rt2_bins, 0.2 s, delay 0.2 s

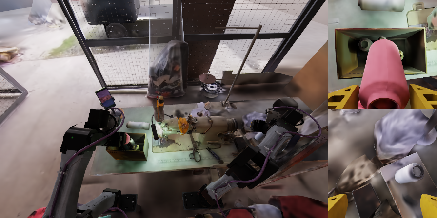R 314 -599 556, 57 -30 -76, -39 -92 7, 69. L 234 189 638, 44 -9 -89, -10 -99 5, 48. Camera -59 -34 1196, 64 -1 -77, -3 -100 -2

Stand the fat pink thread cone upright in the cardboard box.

0 130 120 123 133 132 123 65 128 128 128 128 128 128 242
